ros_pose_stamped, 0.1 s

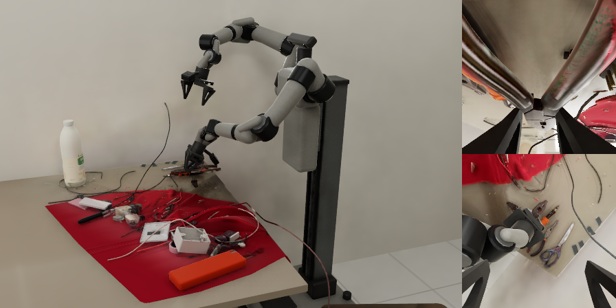R 401 -151 360, 31 3 -95, 60 -78 17, 89. L 439 -167 53, 47 -12 -88, 17 98 -4, 30. Camera 919 1698 820, -32 -88 -34, -94 34 0
right_pose: {position: {x: 0.4012, y: -0.1507, z: 0.3598}, orientation: {x: 0.931, y: 0.330, z: 0.150, w: 0.039}}
right_gripper: {position: 0.0892}
left_pose: {position: {x: 0.4387, y: -0.1671, z: 0.0533}, orientation: {x: 0.079, y: 0.965, z: -0.041, w: 0.246}}
left_gripper: {position: 0.0301}

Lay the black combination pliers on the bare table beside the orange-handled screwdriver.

left_pose: {position: {x: 0.4329, y: -0.1696, z: 0.0450}, orientation: {x: 0.082, y: 0.966, z: -0.043, w: 0.241}}
left_gripper: {position: 0.0000}
